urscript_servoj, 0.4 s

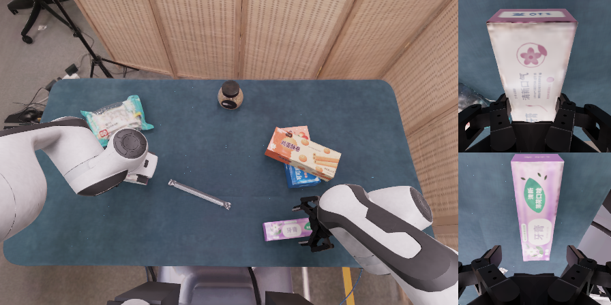R joints 25 -10 -33 -164 35 141 -3, 310 -212 89, -10 47 -88, -98 -18 2, 85. L joints 15 11 -6 -144 62 148 5, 449 368 68, 6 47 -88, -99 11 -1, 51. Camera 245 -7 838, 35 2 -94, 7 -100 0
servoj([0.4410, -0.1702, -0.5749, -2.8621, 0.6170, 2.4538, -0.0448]) # right
rq_move(1) # right
servoj([0.2696, 0.1934, -0.1121, -2.5141, 1.0739, 2.5765, 0.0846]) # left
rq_move(101) # left

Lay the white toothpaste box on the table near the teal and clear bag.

servoj([0.4646, -0.1787, -0.5792, -2.8824, 0.6303, 2.4845, -0.0521]) # right
servoj([0.2696, 0.1937, -0.1121, -2.5141, 1.0739, 2.5766, 0.0856]) # left
rq_move(166) # left
